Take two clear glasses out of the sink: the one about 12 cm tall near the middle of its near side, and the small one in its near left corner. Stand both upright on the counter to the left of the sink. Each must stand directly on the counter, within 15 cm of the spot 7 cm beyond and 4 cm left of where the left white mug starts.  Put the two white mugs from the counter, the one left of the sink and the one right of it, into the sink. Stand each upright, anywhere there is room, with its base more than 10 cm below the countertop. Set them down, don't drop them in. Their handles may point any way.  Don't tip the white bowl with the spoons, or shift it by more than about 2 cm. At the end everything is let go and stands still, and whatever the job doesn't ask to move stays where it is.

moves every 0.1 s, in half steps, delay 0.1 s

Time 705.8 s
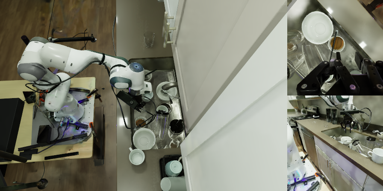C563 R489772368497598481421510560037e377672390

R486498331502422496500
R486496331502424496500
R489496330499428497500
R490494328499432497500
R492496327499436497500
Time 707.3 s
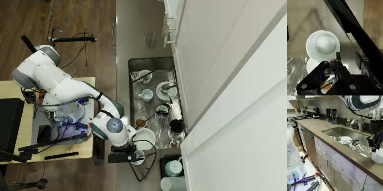C563 R478774300507598484400506496037e381673379

R525506476498494495500
R525500476499494493500
R525500476499494493500
R525500476499494493500
R519502478500496496500
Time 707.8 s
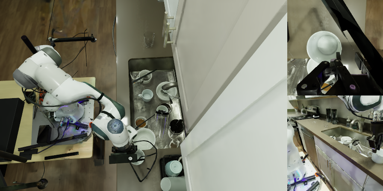C563 R479775300508598484400507495037e383674379

R512504484
R509504491
R504502497
hold
R498498504
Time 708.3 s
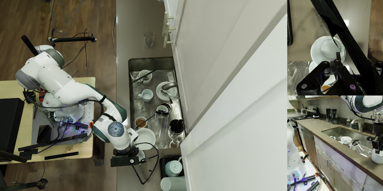C563 R481776297509598484401508493037e386674378

R498496504
R498496504
R497498505
R497498505
R497498505
R497498505
R497498505
R497516505
R499534506
R502548505
R505560504
R506560501
R507554499
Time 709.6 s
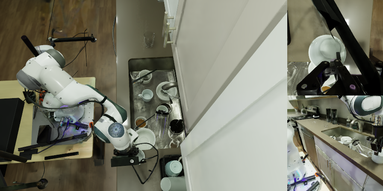C563 R481780298509598484401509494037e387675378

R507544499
R507538499
R504530500
R504528500
R504524500
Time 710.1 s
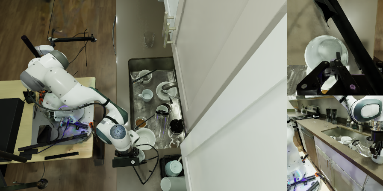C563 R482786298509598484401508494037e390675377

R504520500
R504518502
R502516501
R502514501498498499464
R502514501498498499464
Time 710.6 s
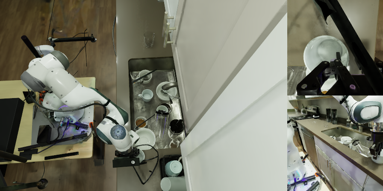C563 R482787298509598484401508494035e391676377

R502514501498498499467
R502512501498498499477
R502508501500498500487
R499508502499500502493
R499508502499500502493
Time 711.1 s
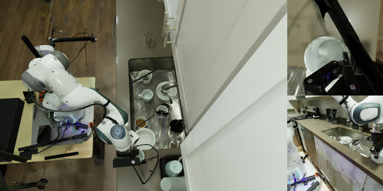C563 R482788297510598483401509493007e391676377

R499508502499500502493
R499508502
R499508502
R499508502
R499508502
R499508502
R499508502
R499508502
R499508502
R499508502
R499508502
R499508502
R499508502
R499508502
R499508502
R499508502
R499508502
R499508502
R500486504
R501464507
R504440529
R507416550
R515412594
R520412628
R524424658500506500493
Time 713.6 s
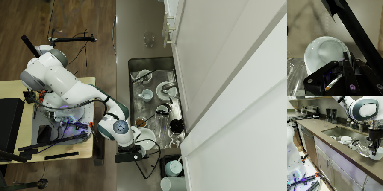C563 R485785305508598484401507491007e389675379

R519440676
R514450682499506502493
R513454680497506501493
R513456675496506503493
R513454671495508502493
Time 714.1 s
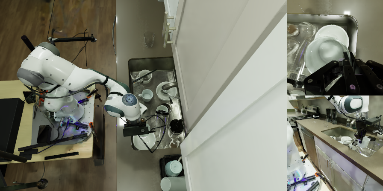C563 R492782339506599485401505490007e383673384

R516460665495508502493
R517468662495508502493
R519492654496508500493
R520516647495508502493
R522558624495508502493
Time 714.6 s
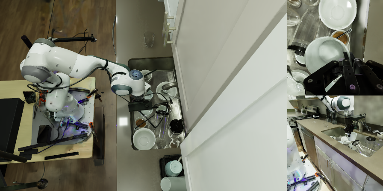C563 R496783374504599485401503490007e383673389

R525592605495508502493
R529624569494508499493
R528642543495508497493
R525638517495506497493
R524626501495506496493
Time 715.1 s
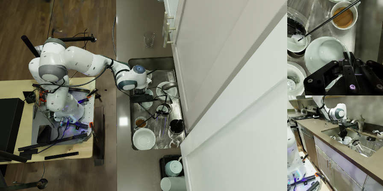C563 R497807393501599485400499491007e397677392

R525596494495506496493
R527572491496506494493
R527548486496506494493
R530530484495506493493
R531516482495506493493
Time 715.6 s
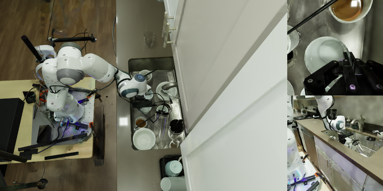C563 R496830395499599485400498491007e413683393

R533508483495506493493
R535500483495506493493
R534496485495504493493
R530498484494504495493
R528502484494504495493
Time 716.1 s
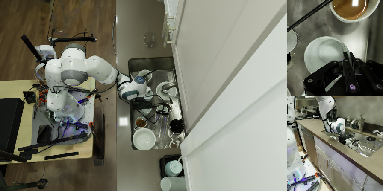C563 R497835395500599486400499491007e416686392

R526502484493506497493
R523504484493506497493
R523504484495506497493
R520504485495506497493
R520504485495506497493
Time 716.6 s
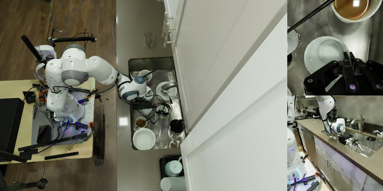C563 R497835395501599485400500491007e417686392

R520504485495504497493
R520504485495504497493
R520504485495504497493
R518504486495504497493
R515504487496504498493
R511502490
R507502495
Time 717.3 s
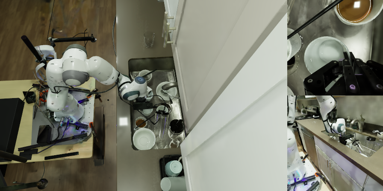C563 R499835393502599484400501493007e418687393

R502502496
hold
hold
hold
R499502497497500501523
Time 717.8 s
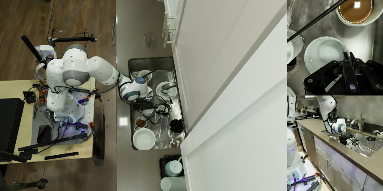C563 R500835393502599484400501493007e418687393

R499502497499500502523
R499502497499500502522
R504494502500500500512
R507486503
R505482503
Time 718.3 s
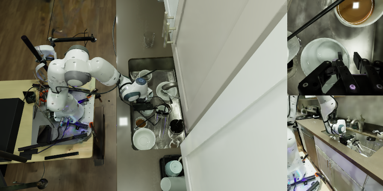C563 R499837392501599483400500493030e420688393

R501484503
R495488502
R492488503
R492490503
R490492502
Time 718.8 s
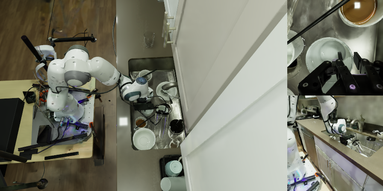C563 R501836393503599483400501493030e419688393

R488496501
R486476502
R487456505
R489422523499514502500
R487394540499528502500
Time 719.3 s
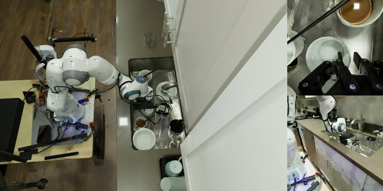C563 R500833393502598482400501494030e417686393

R487390567500548500500
R488396590500562500500
R492414598499572502500
R498430601499576502500
R503444595499578502500
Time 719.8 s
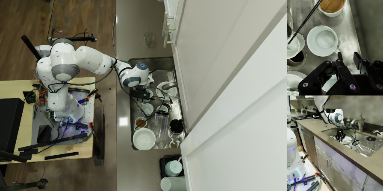C563 R496814406495598482403500525030e406680396

R507452590499580502500
R509456587501580503500
R510456585500580504500
R512456586500580504500
R512458586498580504500
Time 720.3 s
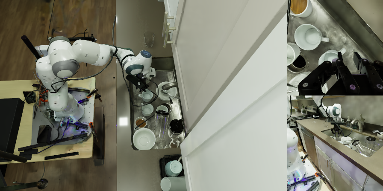C563 R494803422486598485427500568030e404679399

R514462587498580504500
R514464587498580504500
R515466587500580504500
R517468588500580504500
R516470590500580504500
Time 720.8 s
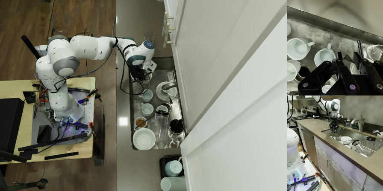C563 R492792437480598493468500595030e403679401

R517474593499580506500
R515480598499580506500
R514486604499580506500
R513502611499580506500
R511518614499580506500
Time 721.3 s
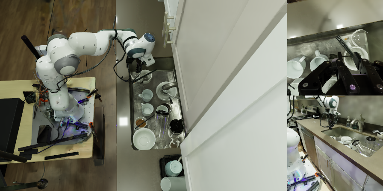C563 R490785453478597503518501598030e403680403

R512550613499580506500
R516578610500580504500
R518606591500572504500
R516626572501564503500
R516626550501544503500
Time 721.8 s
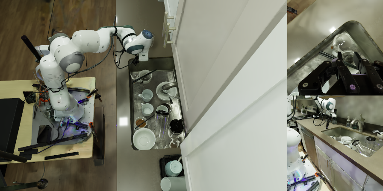C563 R488792472479597512560503580030e406682408

R514620536502528501500
R515600525502516501500
R515584520503510499500
R514570518503508499500
R514560518503506499500
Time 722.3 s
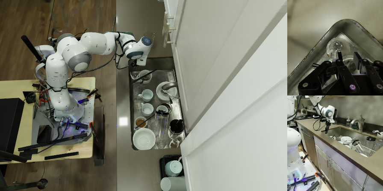C563 R488808476479597514570505571030e412686412

R513552515503506499500
R513546515503506499500
R514542513504506497500
R514540513504506497500
R512536512503506499500
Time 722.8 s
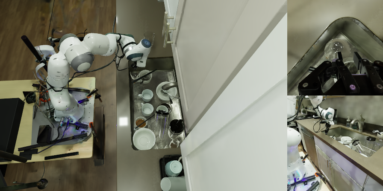C563 R488814477479597514570505571030e415688413

R513534511
R513530511
R514528511
R514526511
R514524511
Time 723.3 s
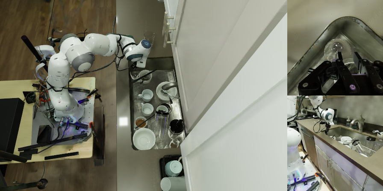C563 R488815477479597514570505571030e415689413

R514524511
R514524511
R514522509
R510516507
R508508506
R507498503
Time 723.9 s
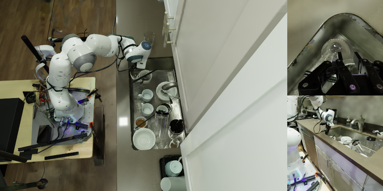C563 R489819478480597515572504569030e417690414

R505494503
R504494502
R500496500
hold
R495500496
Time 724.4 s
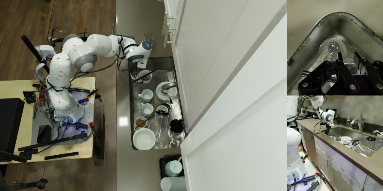C563 R490818479481597516572503569030e417691414

R495500496
R495500496
R495500496
R495500496
R497500496
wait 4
R500516500
R498534504
R497548505
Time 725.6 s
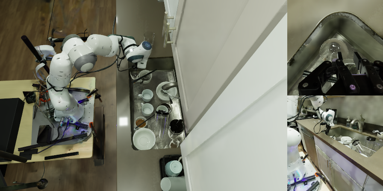C563 R489819479480597515572504569030e418691415

R498558508
R504556511
R506548512
R506538510503498495500
R508530511503498495500
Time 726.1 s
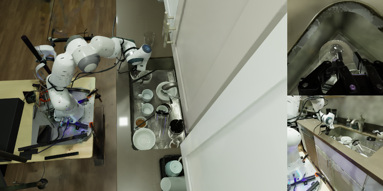C563 R488828479478596514572506569030e421694416

R508522511503498495500
R508518511503498495500
R508516511503498495500
R511514510503498495500
R511512510503498495500
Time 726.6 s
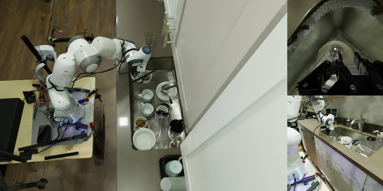C563 R487831479478596514572506569030e422696417

R511510510503498495500
R511508510503498495470
R511506510503498495470
R511506510503498495473
R507506508503496495483
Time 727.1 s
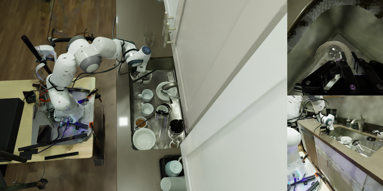C563 R488832479479597515573505568012e423696417

R504504506502496496493
R501506503501496498493
R499508502501498498493
R500508500
R500508500
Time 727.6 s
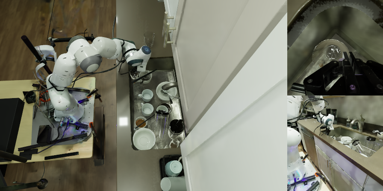C563 R489831480480597515572504569007e423696417

R498508499
R498508499
R498508499
R499508497
R499508497
R497508496
R497508496
R497508496
R497508496
R497508496
R497508496
R497508496
R497508496
R497508496
R497508496
R499488497
R499468497
R501442498
R502416496
R500394496
R498376495
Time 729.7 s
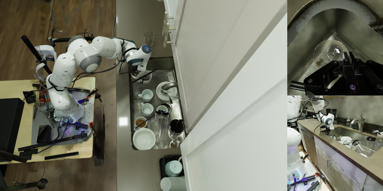C563 R490829481481597516572502570006e422695417

R501352494
R506336492
R513312495
R518296495496504505494
R517296506493516505494
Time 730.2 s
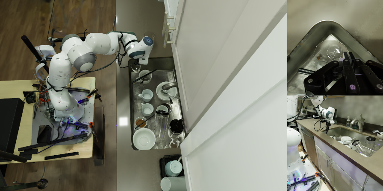C563 R493808484481597518570501571006e416690414

R515302516491528505494
R501334543489542508494
R487364567487552509494
R471406597486564511494
R460438619488570512494
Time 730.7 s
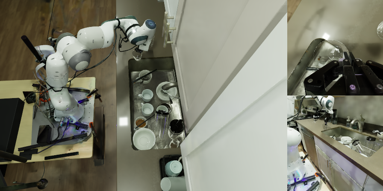C563 R496780493482596521582503557006e412687414

R457464630487576514494
R459482636487578514494
R466490644489576510494
R471490646489572508494
R478488634491552505494
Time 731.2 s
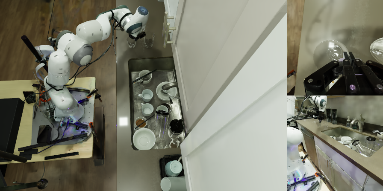C563 R486778520484596523598512518006e411690423

R483484618495534502494
R494484595496522500494
R501484576496514500494
R509492551496512498494
R509500531496510500494
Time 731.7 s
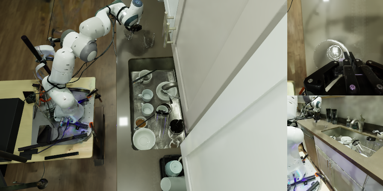C563 R480781541486596524599514503006e413698433

R510502511496508500494
R513500502496508500494
R512494497496508498494
R511490496496508498494
R508494493496508498494
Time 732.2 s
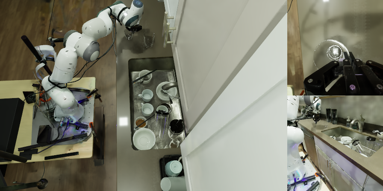C563 R480786545485596523599515502006e415703437

R508498493496508498494
R508500493496508498494
R506502492496508498494
R506502492496508500494
R504502491496508500494
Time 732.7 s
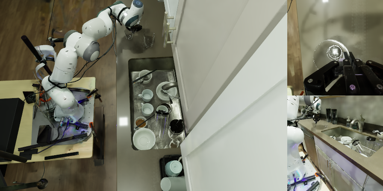C563 R481786545486596524599514502006e415703437

R504502491494508499494
R504502491494508499494
R504502491494506499494
R504502491496504500494
R504502491
R504502491
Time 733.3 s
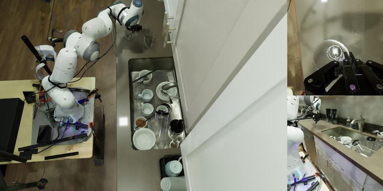C563 R481786545487596523599514499006e415703437

R504502491
R503502490
R502502492
R502502492
R502502492
R501502494
R499502493
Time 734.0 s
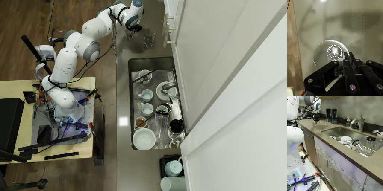C563 R481786545487596523599514498006e415703437

R498502495
R497502496
R496502498
R496502500
R496502500
R496502500
R496502500
R496502500
R496502500
R496502500
R497502501500500500524
